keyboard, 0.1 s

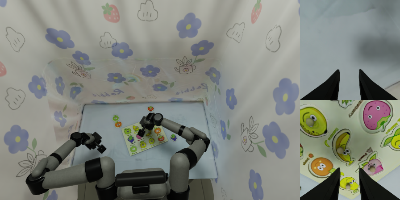R -43 1233 515, 0 100 0, -88 0 48, 26. L -391 1191 378, 1 100 1, -64 1 -77, 27. Camera 1299, -2 85 52, 100 2 0

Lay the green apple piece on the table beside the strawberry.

R> a25 r1 s3 e4
